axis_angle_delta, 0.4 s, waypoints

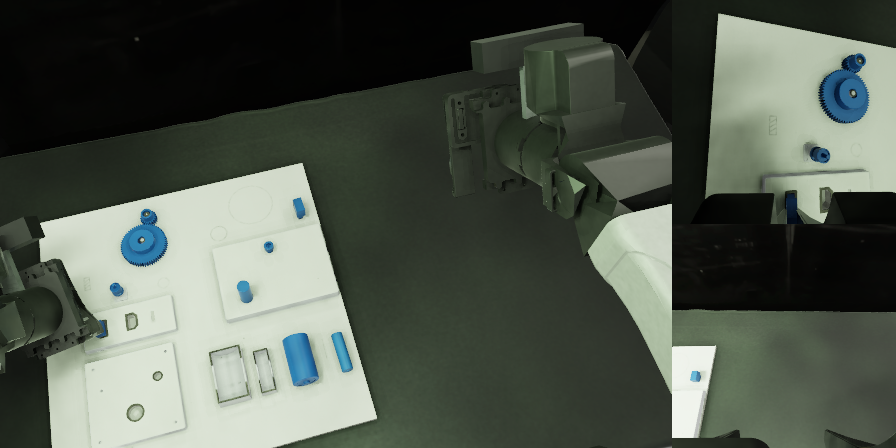R 340 -254 227, 75 0 -66, -1 -100 -1, 74. L 340 231 36, 48 -24 -85, 3 -96 28, 7. Camera -2 -2 819, 46 -11 -88, -25 -97 -1

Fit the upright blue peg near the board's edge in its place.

right rotation: 0.11 0.98 -0.18 0.1
left position: 0.3 -0.1 0.8; rotation: -0.27 -0.92 -0.27 1.7; gripper: 0.0
